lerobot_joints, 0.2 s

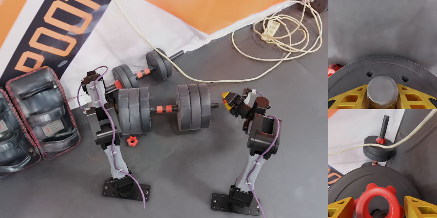R joints -10 113 48 51 -62 63, 446 -158 127, 60 79 -11, 13 -24 -96, 50. L joints 26 106 85 -71 14 -75, 318 342 103, 8 -24 -97, 98 21 3, 25. Camera -361 20 1265, 53 7 -84, 13 -99 0
{"right_j1.pos": -9.5, "right_j2.pos": 112.6, "right_j3.pos": 48.0, "right_j4.pos": 50.6, "right_j5.pos": -61.5, "right_j6.pos": 63.2, "right_grip.pos": 54, "left_j1.pos": 26.3, "left_j2.pos": 106.3, "left_j3.pos": 85.4, "left_j4.pos": -71.4, "left_j5.pos": 14.4, "left_j6.pos": -75.2, "left_grip.pos": 26}

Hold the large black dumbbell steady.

{"right_j1.pos": -9.2, "right_j2.pos": 110.1, "right_j3.pos": 54.4, "right_j4.pos": 23.1, "right_j5.pos": -55.3, "right_j6.pos": 40.0, "right_grip.pos": 9, "left_j1.pos": 27.2, "left_j2.pos": 102.6, "left_j3.pos": 80.6, "left_j4.pos": -66.4, "left_j5.pos": 15.9, "left_j6.pos": -74.2, "left_grip.pos": 0}
